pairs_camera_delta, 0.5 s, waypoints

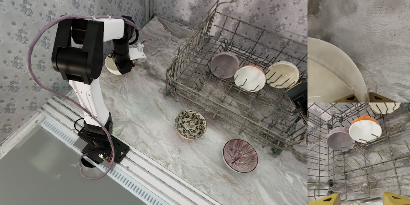R 349 -8 471, 12 -34 93, 62 76 20, 37. L -131 -140 853, -8 43 90, 47 81 -35, 6. Camera 706, 1 -53 -85

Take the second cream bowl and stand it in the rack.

R: position x=-35 y=-37 z=-19 rotation rx=-1.7 ry=-9.5 rz=+8.6 grip=+1 | L: position x=-1 y=-18 z=-53 rotation rx=-0.7 ry=-2.0 rz=+3.0 grip=-6
